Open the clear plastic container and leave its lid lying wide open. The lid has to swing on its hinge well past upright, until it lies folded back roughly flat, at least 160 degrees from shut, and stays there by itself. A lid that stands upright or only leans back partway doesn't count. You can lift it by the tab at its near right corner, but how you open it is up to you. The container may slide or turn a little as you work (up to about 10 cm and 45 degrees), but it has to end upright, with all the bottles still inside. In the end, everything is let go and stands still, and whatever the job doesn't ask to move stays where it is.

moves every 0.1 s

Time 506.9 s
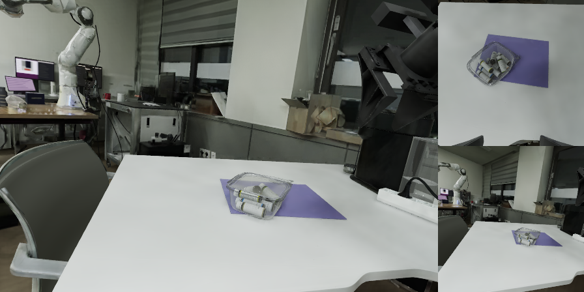C512 R571504355481569570596500527074

R501506509500502504500
R503511517499504509500
R504523533498508517500
R505536544496511524500
R503549554495513530500
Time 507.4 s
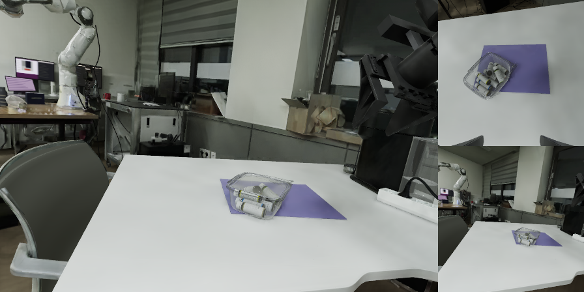C512 R575509366478565573598514517074

R500552560495514535500
R497548565497515539500
R495543568500515541500
R492540569501516541500
R490538569501516541500
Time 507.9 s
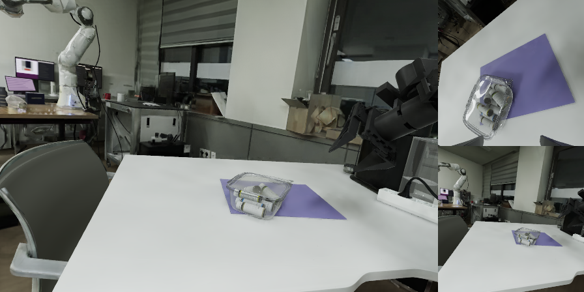C512 R577530391467558575583555493074

R487535567501516540500
R486528568502517539500
R485517564504517536500
R484511559504516533500
R484507547503513528500
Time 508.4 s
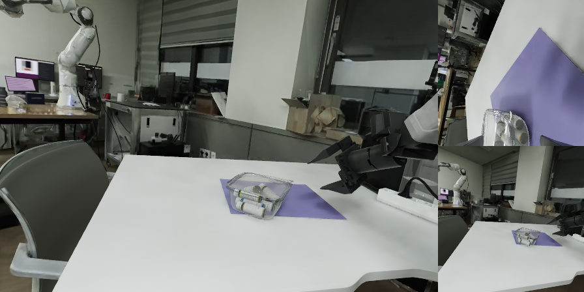C512 R573546414463545581550583477074

R484507538502510524500
R484506525501507518500
R487507517500506514500
R493507509499504509500
R497508506499503505500
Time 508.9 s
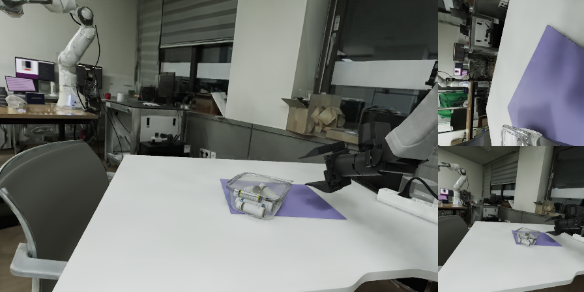C512 R569546422462535585532592476074

R499509503499502503500
R499511502498502502500
R499513500497502501500
R499514500497501501500
R499513499497501501500
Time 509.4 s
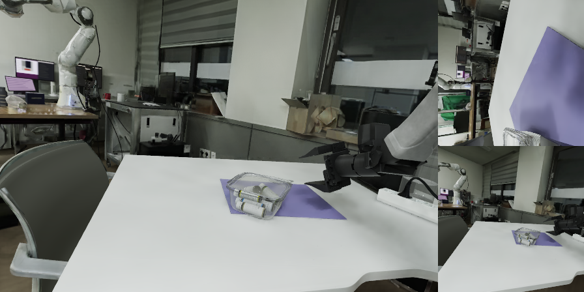C512 R569547423462535586530592476074

R499509499
R499503499
hold
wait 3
R496499502501499499500
R493500504
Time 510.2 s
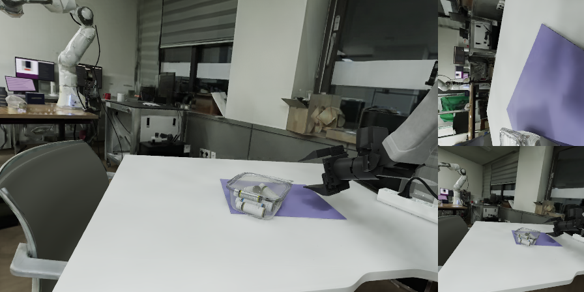C512 R569548423463536586529592474074

R487501508502497499500
R483504511502496500500
R483506510502496500500
R485506508501497500500
R489504505
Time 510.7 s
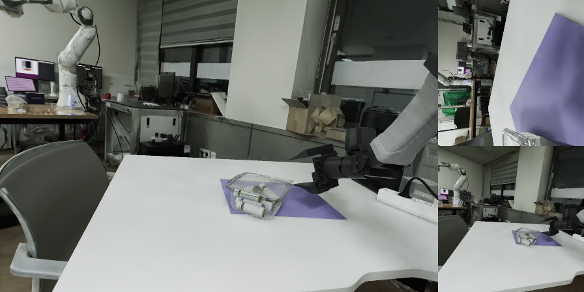C512 R562549427459533585530593478074

R492501505501498500500
R496501505
R498502504
R499501502
R499500500500499500500
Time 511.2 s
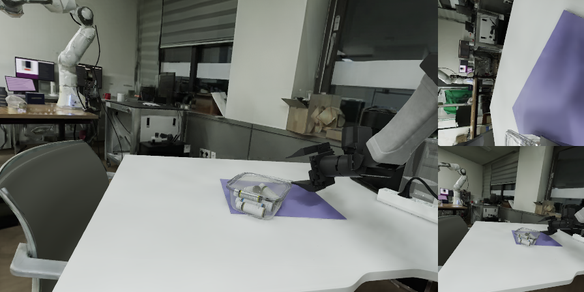C512 R561548428458532585531593480074

R498495499
R496490498501499500500
R493484497502498500500
R491478496503498500500
R490470496505498500500
R490462496506497500500
R488454497506497500500
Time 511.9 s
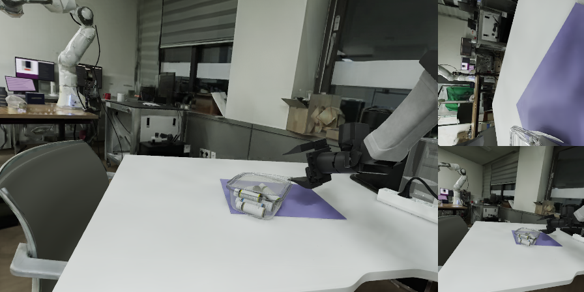C512 R557544428457530585531594483074

R486451497506497500500
R480450498505496500500
R475450499504495500500
R469450502504494500500
R466450502504493500500
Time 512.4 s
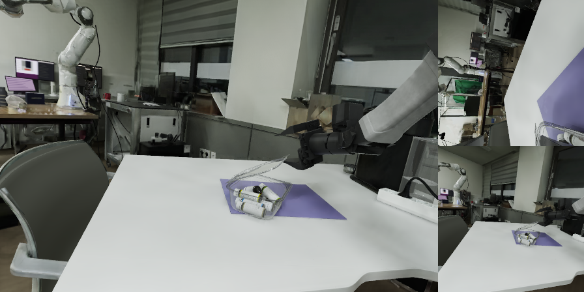C512 R548530429451524584531595491074

R462454503503493500500
R459459503503492500500
R457469504501492500500
R456482506500492499500
R458502506496492499500
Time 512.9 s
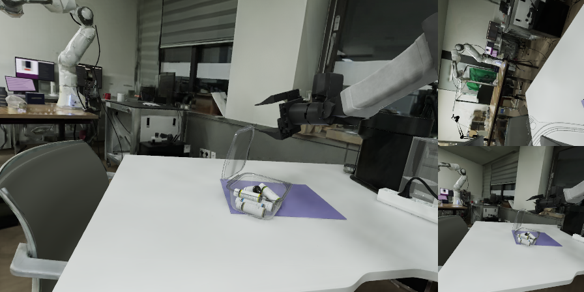C512 R530510432442513581529595506074

R461521506493493498500
R467531504491494497500
R472530503492495497500
R480523501493496498500
R486515501495497498500
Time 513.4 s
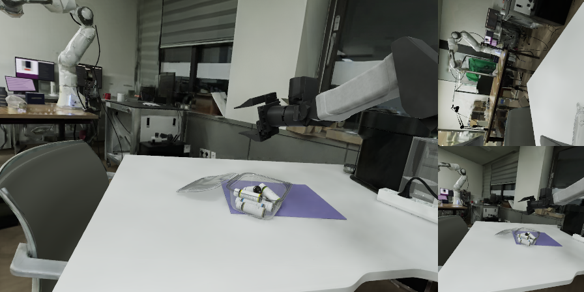C512 R516516434437516576530595505074

R493510501496498498500
R498509500497499498500
R500510499497499498500
R501512499496499498500
R501512499496499498500
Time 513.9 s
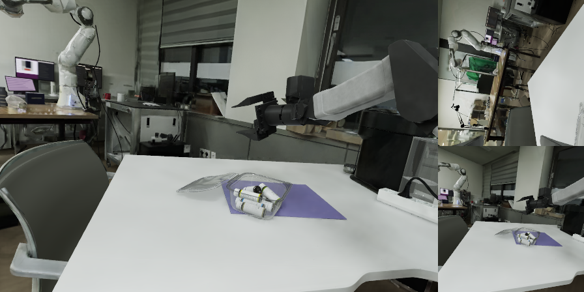C512 R515515435436516575530595505074

R501512499496499498500
R501510499497499499500
R500508499
R501504499
hold
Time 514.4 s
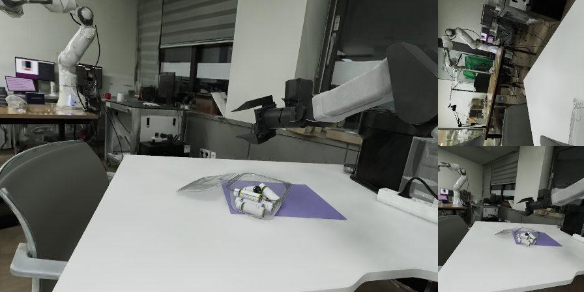C512 R515518434436519574531595502074

hold
hold
R503496494499501499500
R506493488
R511487476497501498500
R516471468498501499500
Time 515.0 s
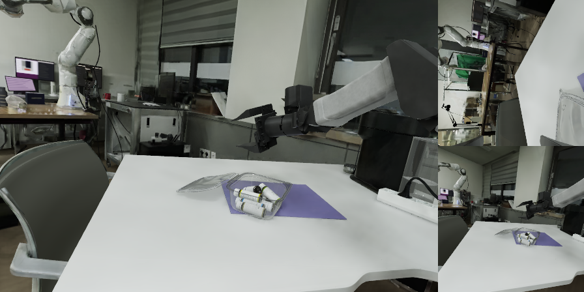C512 R516526429436528572533594493074

R516452467501501500500
R516442469505501501500
R514448477506502501500
R512464483504502501500
R509479491503501501500
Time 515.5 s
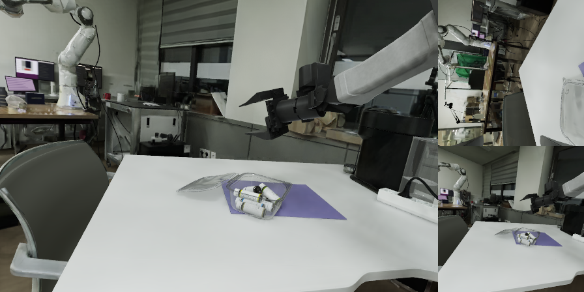C512 R520513420436527572533594494074

R507489496
R506489497
R505486498503501501500
R505486498503501501500
R505486498503501501500
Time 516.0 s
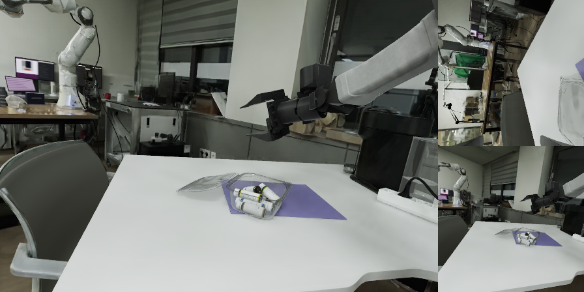C512 R520515419437529572534594492074

R504485498503501501500
R503483499504501501500
R501484500504501501500
R500490500
hold
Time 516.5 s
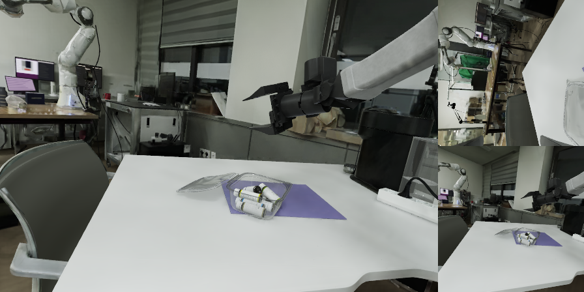C512 R521509419437524574532595496074

R500506501
R500508501
R500507501
R499506500
R499506500
R499506500
R499506500
R499506500
R500506500
R500505500
R500506500
R500506500
R500505500
R500505500
R499505500
R500505500
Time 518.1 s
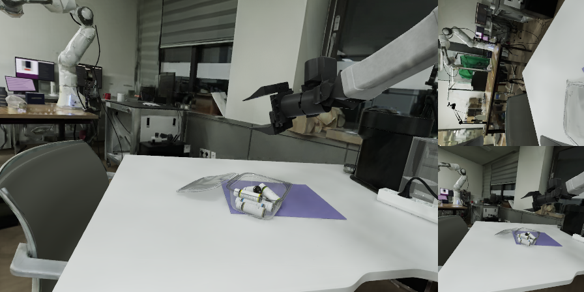C512 R522509419437525574532595496074

R500504500
R500503500
R500502500
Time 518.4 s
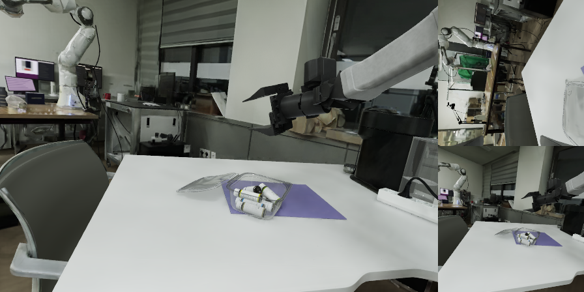C512 R522510419437525574533594496074

done
